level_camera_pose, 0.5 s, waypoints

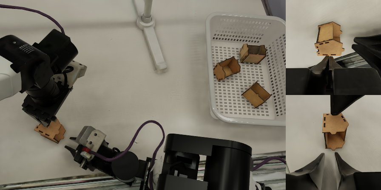R -129 676 126, -89 11 43, 44 0 90, 21. L -181 625 172, -2 100 -1, 91 1 -42, 0. Camera 719, 8 93 37, 100 -9 0
R468669281411511543544500590021 L455656293498600499591501458000

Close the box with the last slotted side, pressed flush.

R468669281410510543544501590020 L455656293500600500591500457000
